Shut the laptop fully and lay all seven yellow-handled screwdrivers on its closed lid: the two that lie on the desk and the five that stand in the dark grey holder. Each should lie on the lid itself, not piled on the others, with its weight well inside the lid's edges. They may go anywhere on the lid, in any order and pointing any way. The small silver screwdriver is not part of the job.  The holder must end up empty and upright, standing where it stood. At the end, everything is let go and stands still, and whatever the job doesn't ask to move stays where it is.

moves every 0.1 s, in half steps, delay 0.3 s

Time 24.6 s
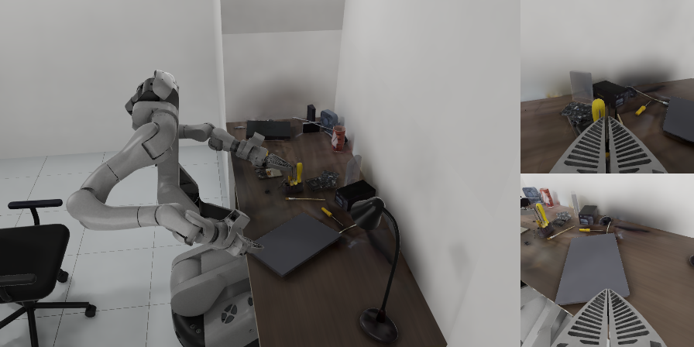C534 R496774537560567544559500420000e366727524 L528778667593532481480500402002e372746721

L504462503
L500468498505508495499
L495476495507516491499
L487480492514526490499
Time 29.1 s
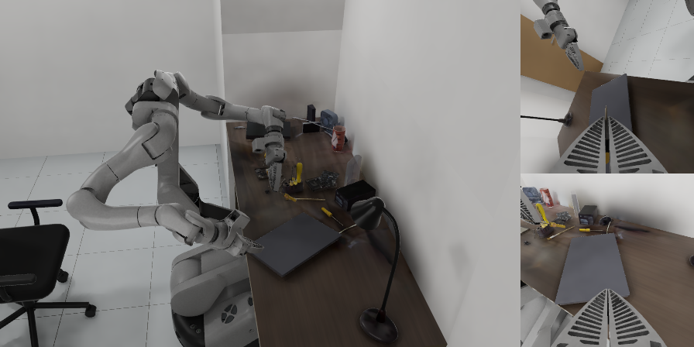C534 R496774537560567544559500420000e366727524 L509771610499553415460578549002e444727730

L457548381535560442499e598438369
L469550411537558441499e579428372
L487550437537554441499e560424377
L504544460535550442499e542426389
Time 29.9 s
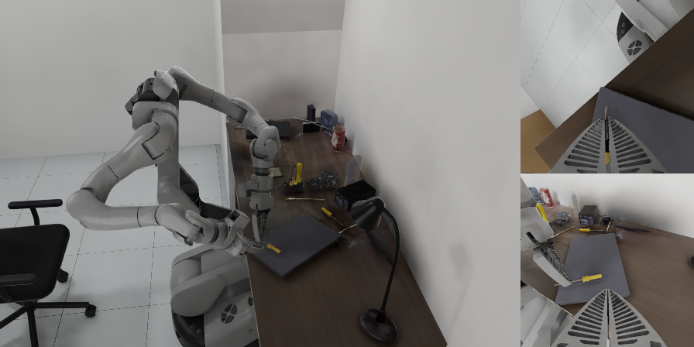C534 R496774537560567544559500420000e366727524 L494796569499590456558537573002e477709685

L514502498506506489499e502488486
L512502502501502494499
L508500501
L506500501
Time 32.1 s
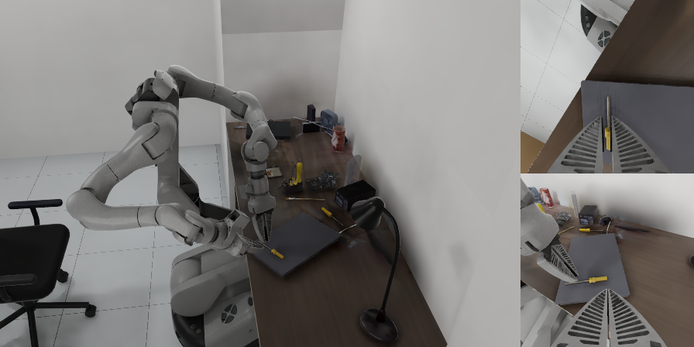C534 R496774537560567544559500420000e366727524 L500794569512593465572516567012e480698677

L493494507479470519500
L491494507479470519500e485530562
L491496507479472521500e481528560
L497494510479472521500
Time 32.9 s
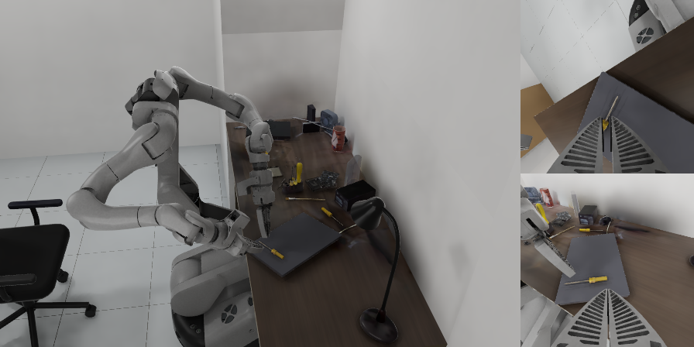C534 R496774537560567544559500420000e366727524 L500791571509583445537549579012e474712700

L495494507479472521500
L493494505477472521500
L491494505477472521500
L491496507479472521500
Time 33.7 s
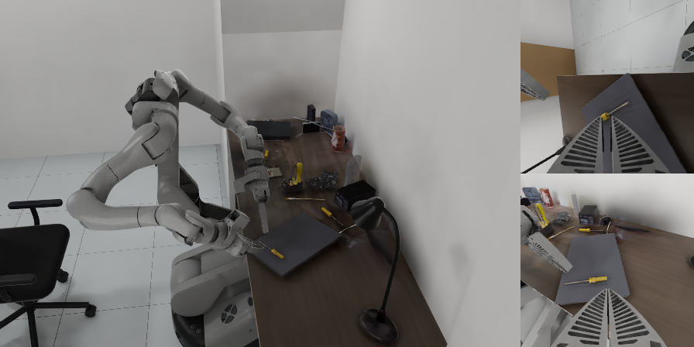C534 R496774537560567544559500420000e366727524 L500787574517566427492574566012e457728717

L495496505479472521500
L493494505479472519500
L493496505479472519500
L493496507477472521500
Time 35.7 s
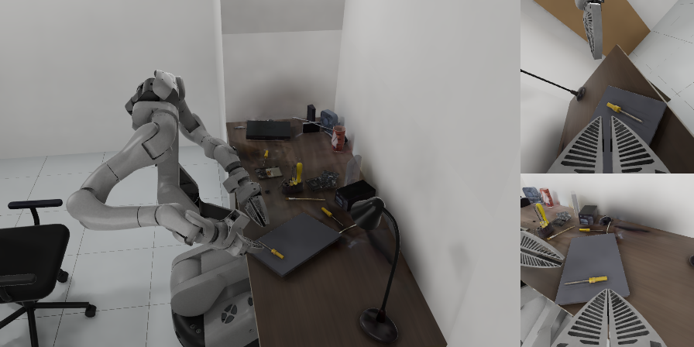C534 R496774537560567544559500420000e366727524 L500783578547542422436577502012e422749721

L512456516468482513500e452506509
L518446529460476514500e438506511
L525444550455468518500e425504513
L533448576452460521500e417500514
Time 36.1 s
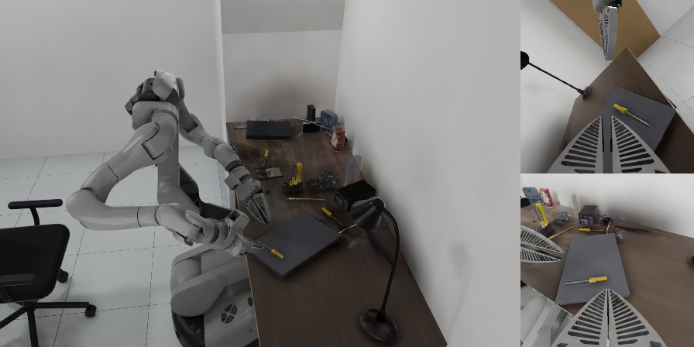C534 R496774537560567544559500420000e366727524 L502778580551535421433573490012e419749722

L541460605452454523500e411494515
L543476634454450526500e407488515
L536498657456446526500e405480516
L525518671460442526500e409474515
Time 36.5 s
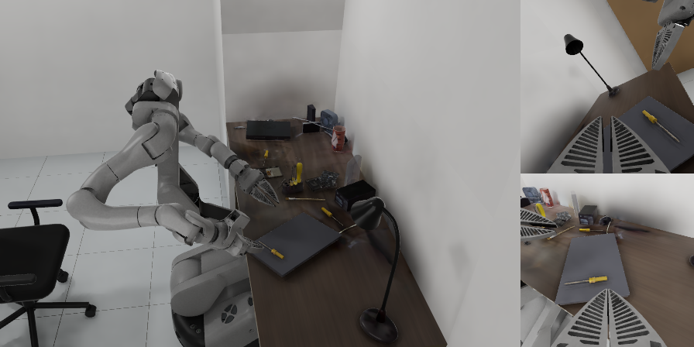C534 R496774537560567544559500420000e366727524 L511766593567517428433555450012e405749725

L510538679465442529500e415470514
L496548679472444528500e421464513
L480556667478450527500e432464512
L468558647482456524500e442464512
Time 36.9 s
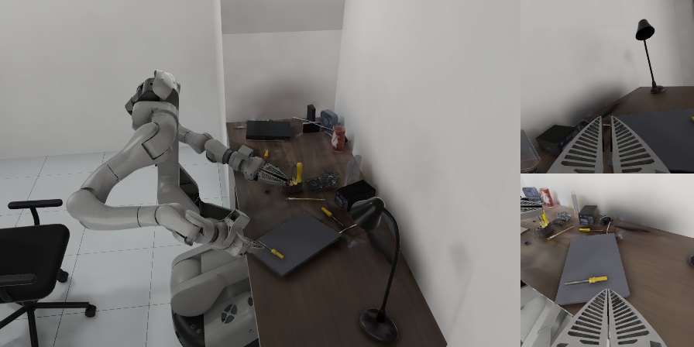C534 R496774537560567544559500420000e366727524 L521765627589513457455523414012e387745728

L464552620487464520500e454468509
L467540588491474517500e467474507
L476522551495484509500e479484505
L489508517497494504500e492494501
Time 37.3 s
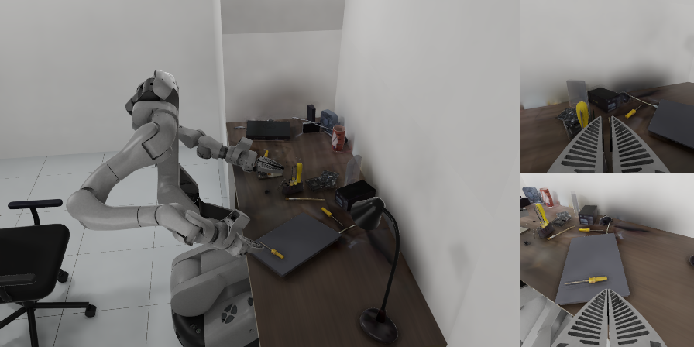C534 R496774537560567544559500420000e366727524 L518776661596525487486504401012e375739730

hold
L500496500
hold
L500496498
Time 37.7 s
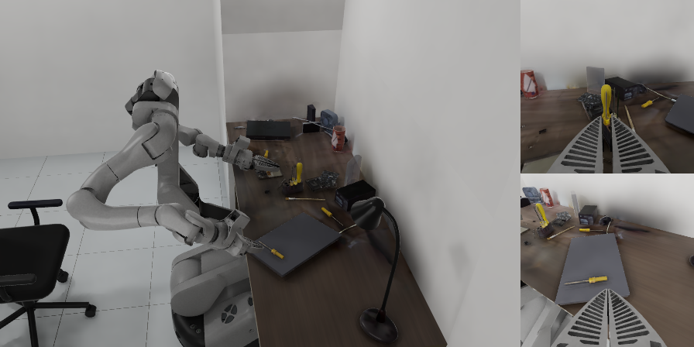C534 R496774537560567544559500420000e366727524 L514781670595531496496500400012e371736731

L500496498
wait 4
L510504499e510506499
L535514499e535520499
L563528497e565534497
L585528498e583538496
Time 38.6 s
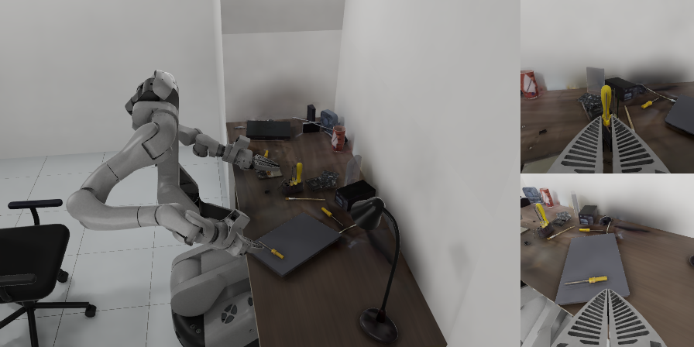C534 R496774537560567544559500420000e366727524 L514780670595531496496500400012e372737731

L587516501e583532496
L566504504e561520497
L534500505e529508498
L510502503
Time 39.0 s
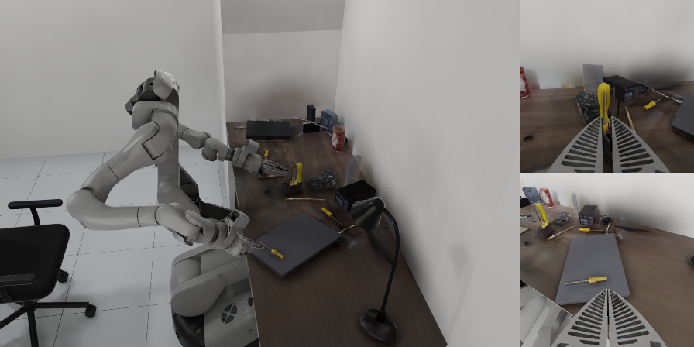C534 R496774537560567544559500420000e366727524 L526785669595532495495499400012e382741731

L500506500
L498506500
L498506500
L498506500
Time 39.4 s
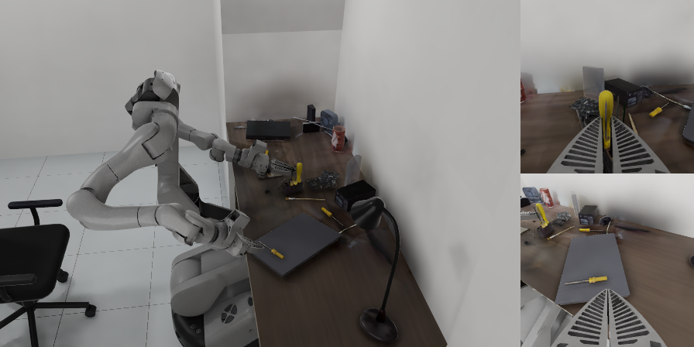C534 R496774537560567544559500420000e366727524 L532785669595530495495499400012e388743730

L500504500
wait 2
L498500500500500500488
L500500500500500500488
L500492500
L502484500
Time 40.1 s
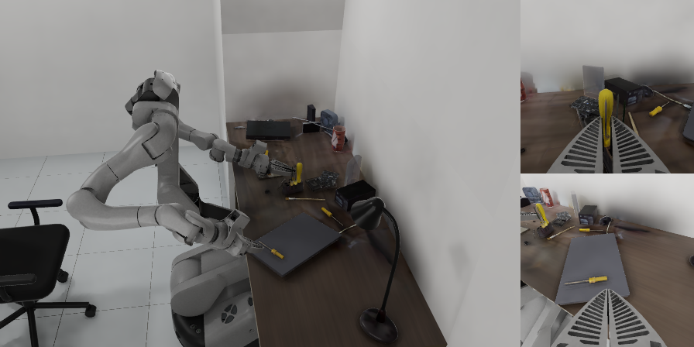C534 R496774537560567544559500420000e366727524 L532785669595531496495500400007e388744730

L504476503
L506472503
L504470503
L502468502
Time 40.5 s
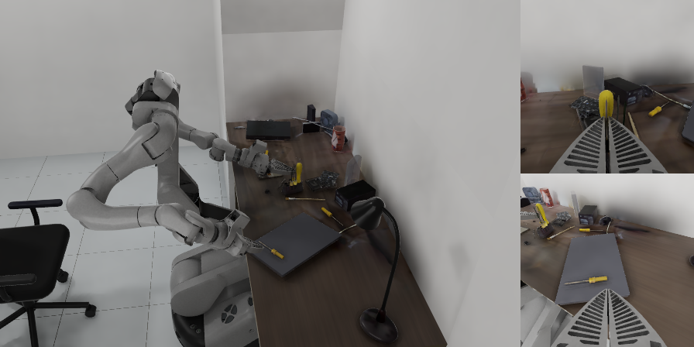C534 R496774537560567544559500420000e366727524 L532784669595531495495499400002e388743731

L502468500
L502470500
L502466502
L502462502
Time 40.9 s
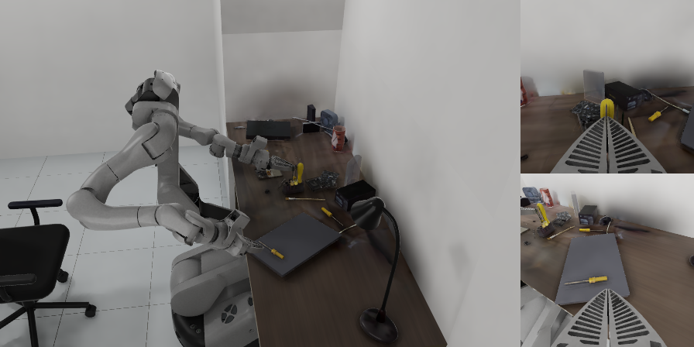C534 R496774537560567544559500420000e366727524 L532780669595531496496499400000e389742732

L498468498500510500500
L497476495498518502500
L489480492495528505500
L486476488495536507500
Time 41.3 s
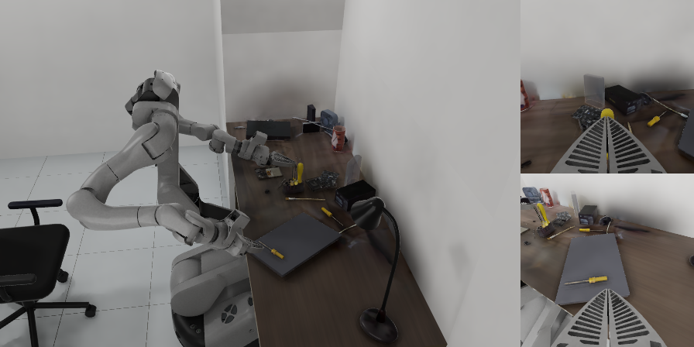C534 R496774537560567544559500420000e366727524 L532774669595531494495499400000e389740733

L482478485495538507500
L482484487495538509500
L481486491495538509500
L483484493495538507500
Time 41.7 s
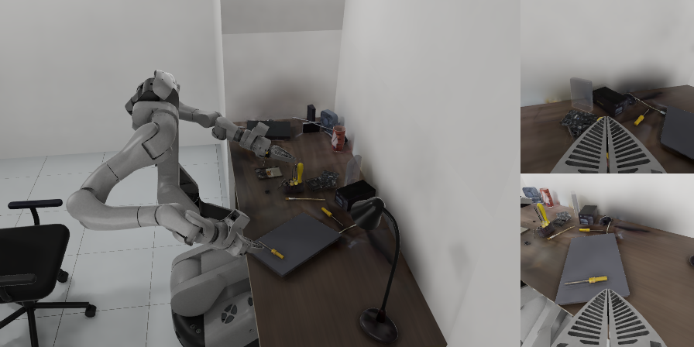C534 R496774537560567544559500420000e366727524 L531768668590534474475494403000e387727742

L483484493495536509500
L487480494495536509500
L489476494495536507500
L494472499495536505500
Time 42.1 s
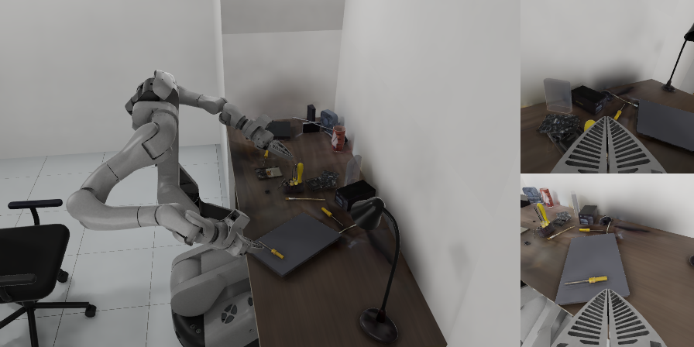C534 R496774537560567544559500420000e366727524 L528764666578537449450487414000e388713749

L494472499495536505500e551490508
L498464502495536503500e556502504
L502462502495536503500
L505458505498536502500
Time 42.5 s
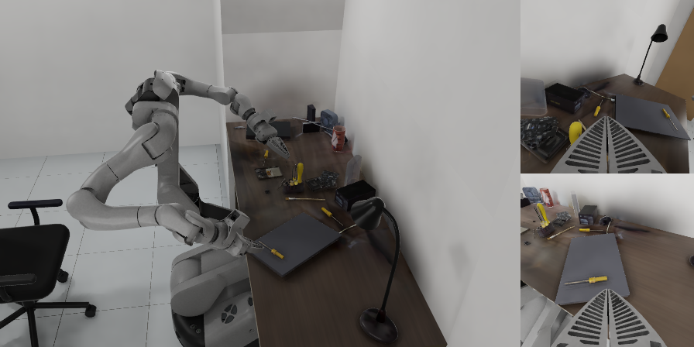C534 R496774537560567544559500420000e366727524 L523761663559538429431478431000e396705751

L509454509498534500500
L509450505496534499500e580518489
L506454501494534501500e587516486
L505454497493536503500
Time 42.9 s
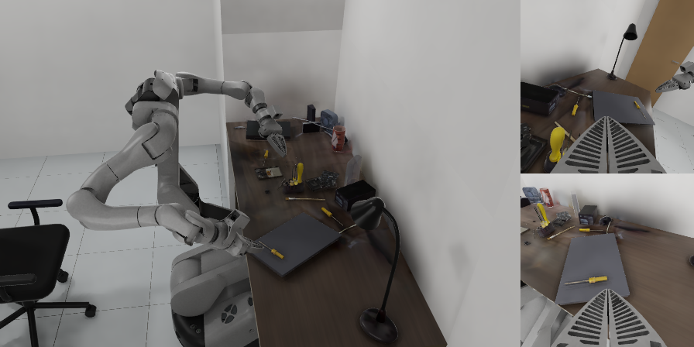C534 R496774537560567544559500420000e366727524 L520758661535537414417470453000e409706751

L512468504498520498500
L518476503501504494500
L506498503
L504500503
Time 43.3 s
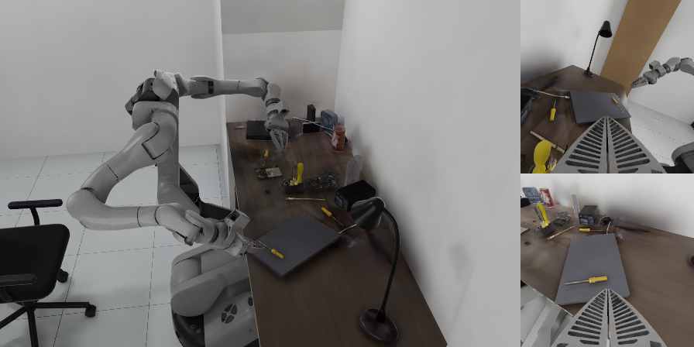C534 R496774537560567544559500420000e366727524 L518752661512534407410464476000e424709749

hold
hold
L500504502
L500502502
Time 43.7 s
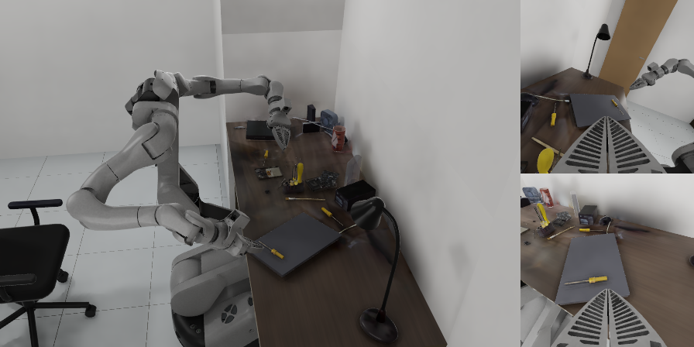C534 R496774537560567544559500420000e366727524 L519750661511533406409466477000e426708749

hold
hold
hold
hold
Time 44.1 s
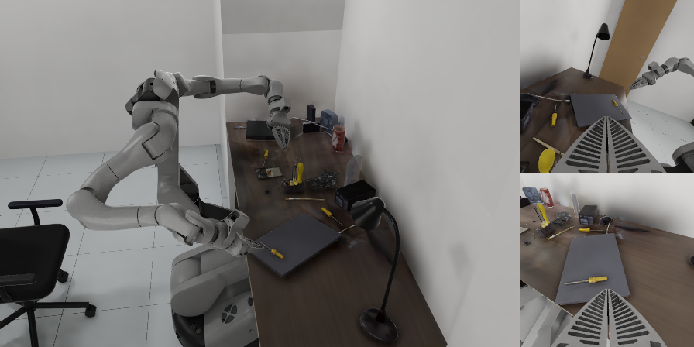C534 R496774537560567544559500420000e366727524 L520750661512534407409466476000e425708749

L498518502501488496514
L495534503503474492512
L482546497503468494510
L476556497503466494500
L474560496503464494500
L471564494501464496500
L467568491500466498500e403538488
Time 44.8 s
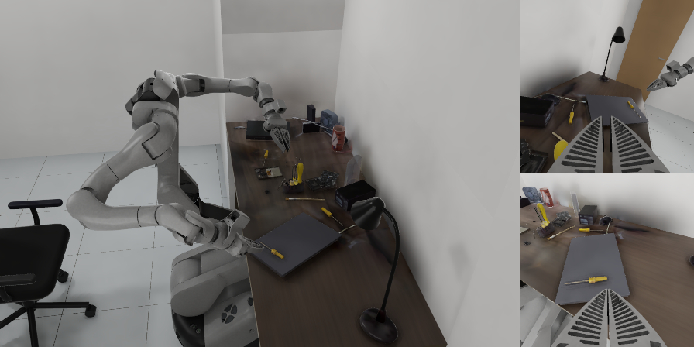C534 R496774537560567544559500420000e366727524 L522753663533535412413475458011e412706751

L469568491500464498500e400566479
L478562497499462496500
L482552497499464494500
L490542503501462490500
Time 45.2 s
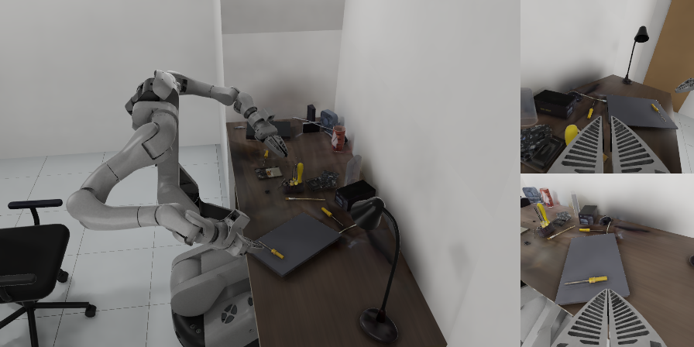C534 R496774537560567544559500420000e366727524 L521762664557535426425484435011e394706751

L493540503501462490500
L497536504499462490500
L503532508500462488500
L508526511502464488500
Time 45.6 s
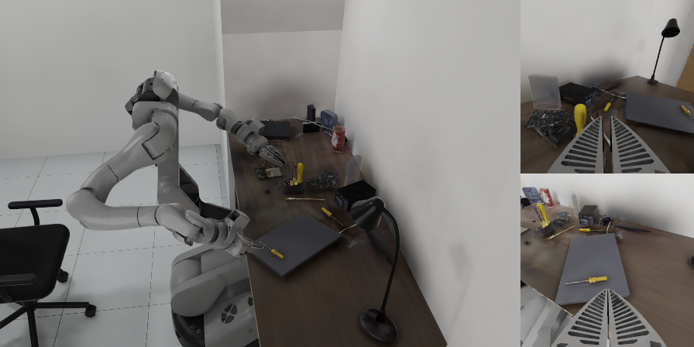C534 R496774537560567544559500420000e366727524 L519773665577532445444491417011e379717745

L510520514501470490500
L512510512499476492500
L512510512499480494500
L513508510501484494500
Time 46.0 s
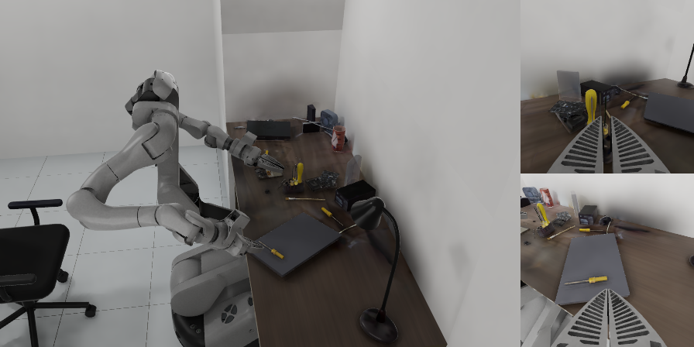C534 R496774537560567544559500420000e366727524 L519780667590527467466497406011e372728737

L511508510501488496500
L509506509499490496500
L507506507499490496500
L507508505500490498500
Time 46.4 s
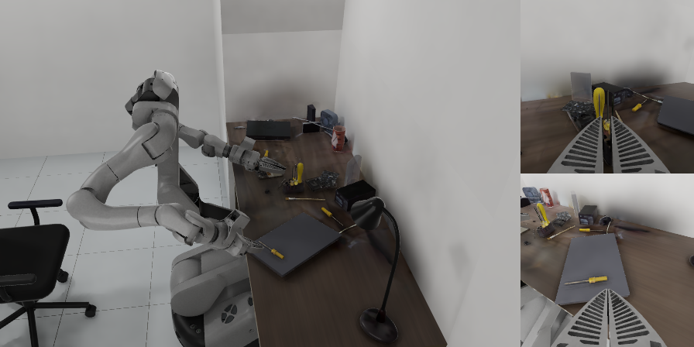C534 R496774537560567544559500420000e366727524 L521782669595523479478499402012e371736731

L507508505500490498500
L505508505500494498500
L504504503
hold
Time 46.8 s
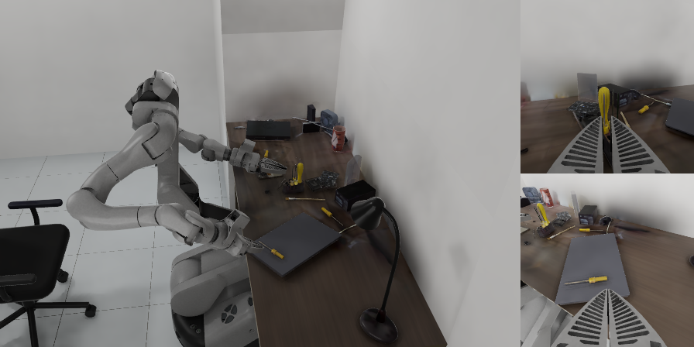C534 R496774537560567544559500420000e366727524 L522784670597521485485500401012e371739728

hold
hold
hold
hold
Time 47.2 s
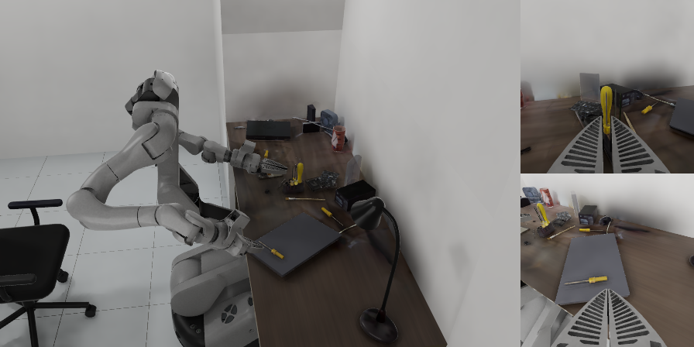C534 R496774537560567544559500420000e366727524 L523784671597520487487500401012e372741727

hold
L521506495e524510501
L564514489e572524506
L578514493e585524510
L552500504e551512508
L518498505
L502506500
L500508500
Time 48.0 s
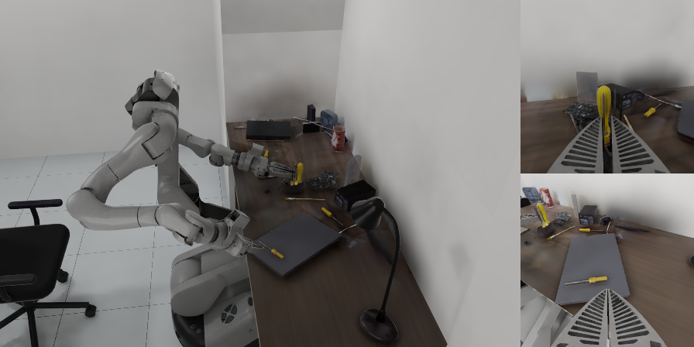C534 R496774537560567544559500420000e366727524 L533786669597520487487501401012e382745727

L498506500
L498508498
L498504498
hold
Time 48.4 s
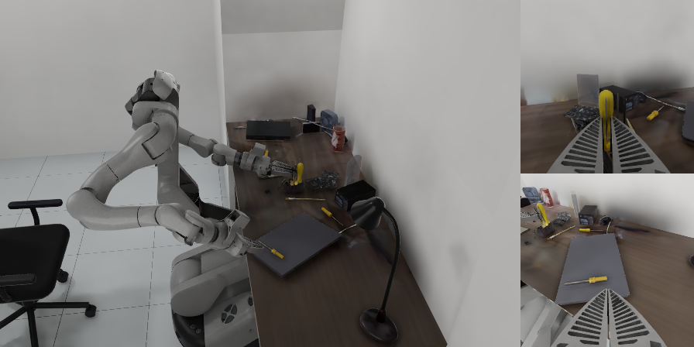C534 R496774537560567544559500420000e366727524 L534786669597519487487501401012e383745727

hold
hold
hold
L500498500500500500489
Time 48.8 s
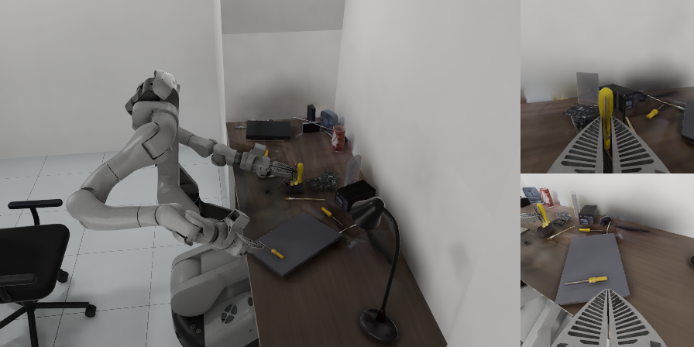C534 R496774537560567544559500420000e366727524 L534787669597520487487500401012e383745727

L500498500500500500489
L500490502
L497484504
L497478504
L499478504
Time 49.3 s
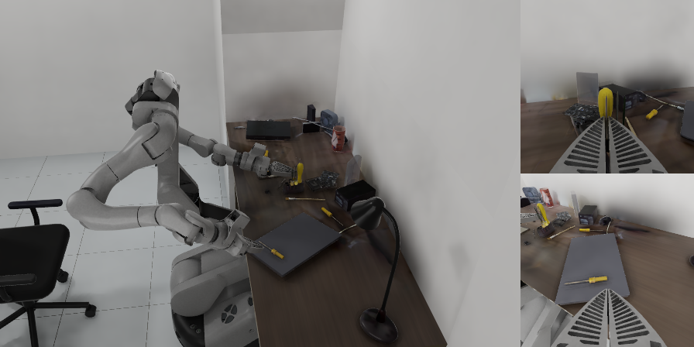C534 R496774537560567544559500420000e366727524 L534786669597520487487500401002e383745728

L499476504
L499476504
L500474502
L502474502
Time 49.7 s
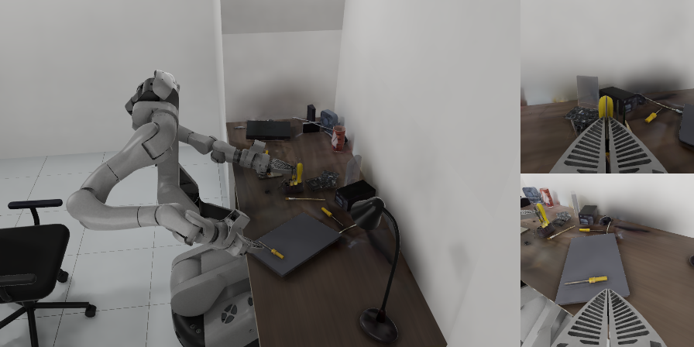C534 R496774537560567544559500420000e366727524 L533782669597520487487500401002e383743729

L502472502
L500468502
L496474499504508499499
L492484497511514496499
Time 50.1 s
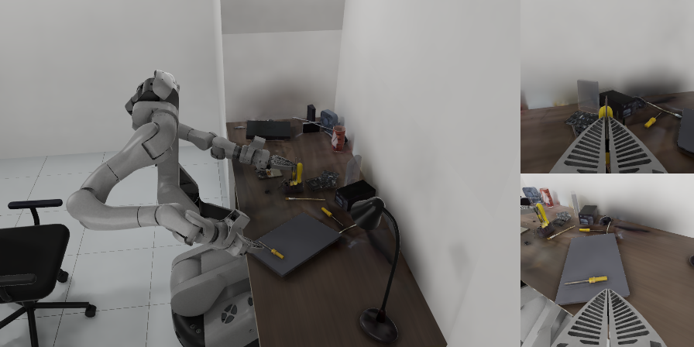C534 R496774537560567544559500420000e366727524 L533777669597520487487500401002e382742730

L487486492517524494499
L487482492522528491499
L485484494524530491499
L483486493524532491499
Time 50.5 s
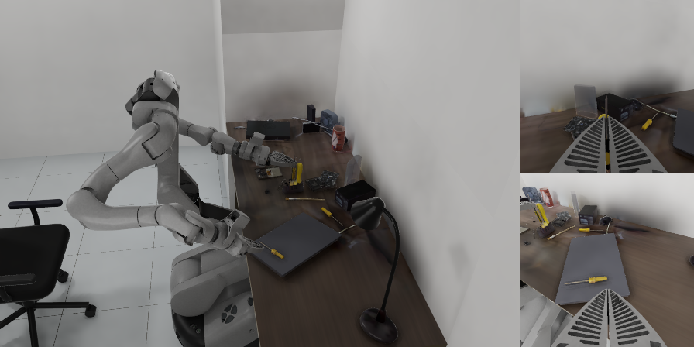C534 R496774537560567544559500420000e366727524 L532773668596520481480504402002e382737734

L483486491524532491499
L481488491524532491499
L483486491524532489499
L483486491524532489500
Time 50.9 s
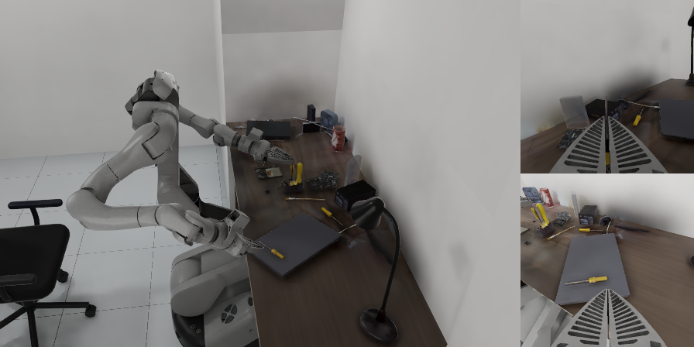C534 R496774537560567544559500420000e366727524 L530769666591518463460519410002e384725743

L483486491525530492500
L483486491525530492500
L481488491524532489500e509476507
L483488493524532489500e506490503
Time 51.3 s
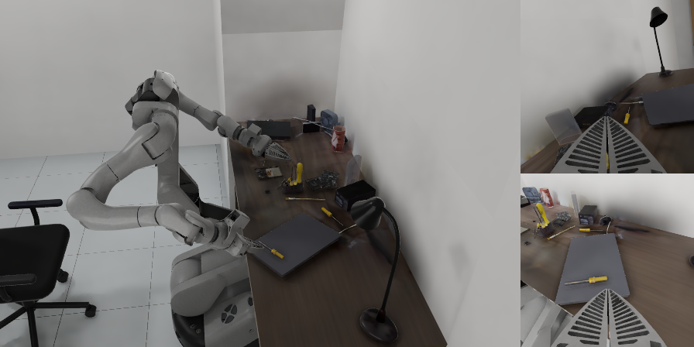C534 R496774537560567544559500420000e366727524 L526765664583519447444534425000e387715748

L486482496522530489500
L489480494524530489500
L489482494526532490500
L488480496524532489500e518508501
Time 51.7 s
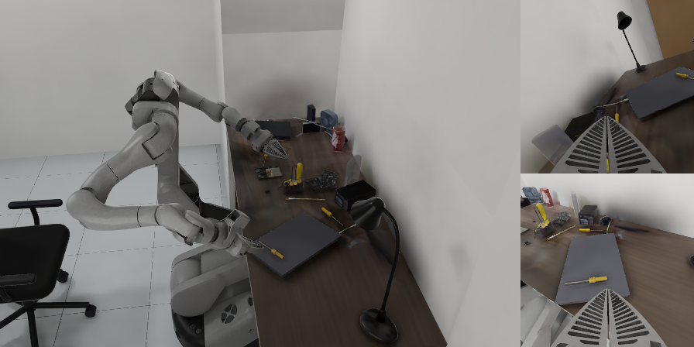C534 R496774537560567544559500420000e366727524 L522763662571524433431547444000e390709750

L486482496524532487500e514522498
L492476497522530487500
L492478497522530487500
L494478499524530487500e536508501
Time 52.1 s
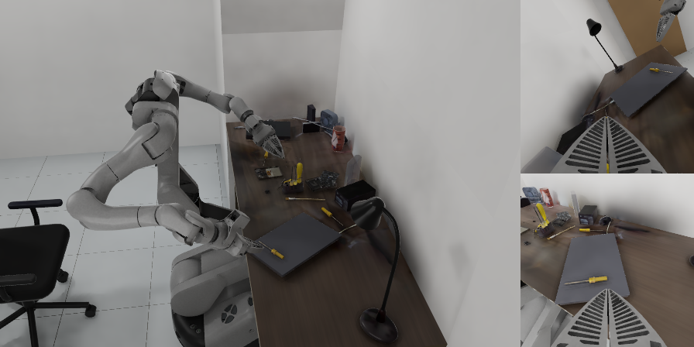C534 R496774537560567544559500420000e366727524 L518760660556532423424557469000e395706751

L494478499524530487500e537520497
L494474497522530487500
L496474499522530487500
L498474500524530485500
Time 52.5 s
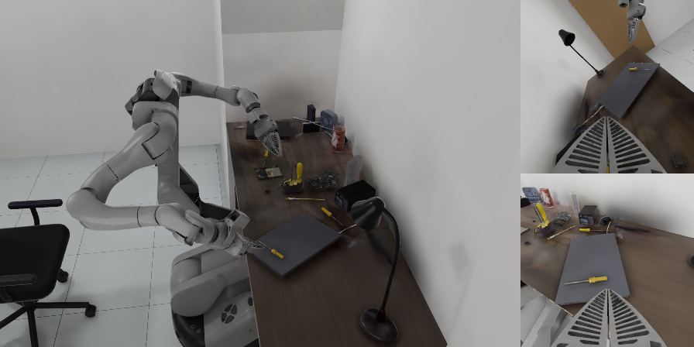C534 R496774537560567544559500420000e366727524 L515757658540540418424564494000e402707751

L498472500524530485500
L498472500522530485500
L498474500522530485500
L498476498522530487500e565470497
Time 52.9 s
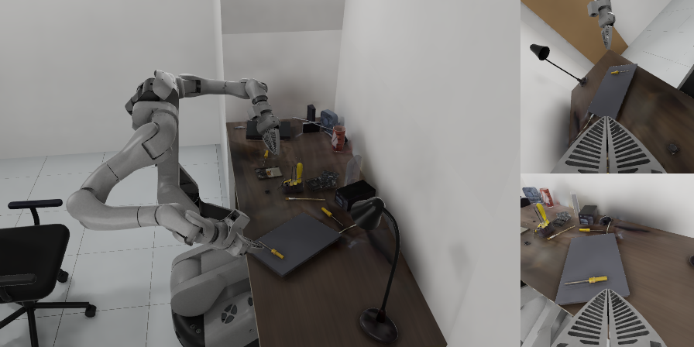C534 R496774537560567544559500420000e366727524 L511753656524550417429568520000e411707751

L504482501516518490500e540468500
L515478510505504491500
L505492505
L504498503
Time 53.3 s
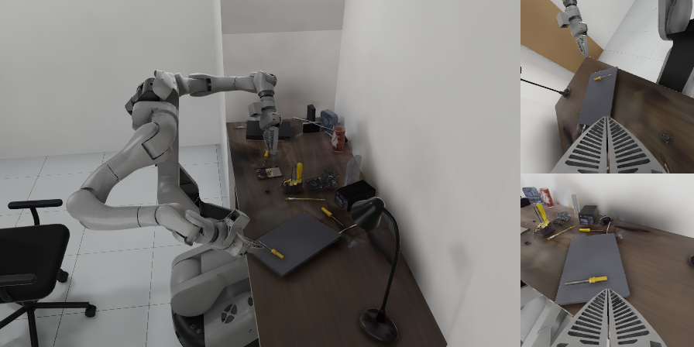C534 R496774537560567544559500420000e366727524 L508751655511560421440567543000e422706750

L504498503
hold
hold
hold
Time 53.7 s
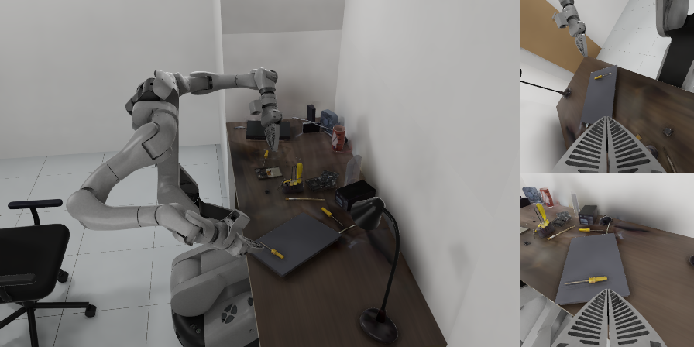C534 R496774537560567544559500420000e366727524 L509749655512561422442568545000e423704751

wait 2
L500500500500500500522
L500498500500500500522
L500498500502500500516e504480503
Le502480502
L500496500
hold
L496502497
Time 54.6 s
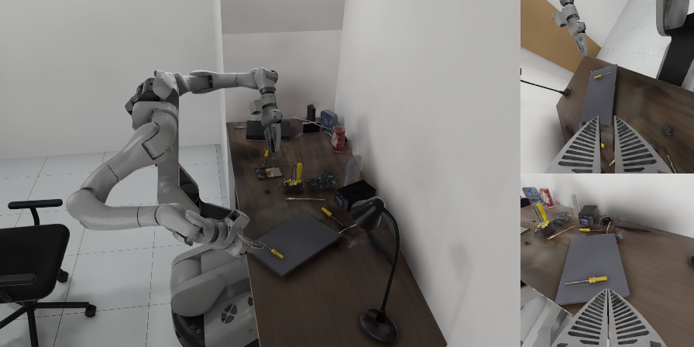C534 R496774537560567544559500420000e366727524 L510749656512562422442568545021e423703751

hold
hold
hold
hold
